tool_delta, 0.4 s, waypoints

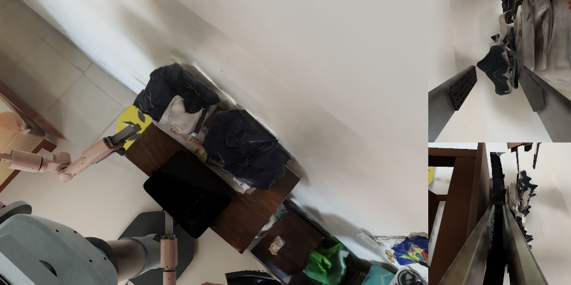R -164 1561 74, -3 -4 100, 0 -100 -4, 10. L -285 1424 370, 82 -31 48, 18 94 30, 62. Camera 1608, 0 98 22, 100 0 0

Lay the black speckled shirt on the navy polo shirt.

R498504498499501499490 L500500500500500500501
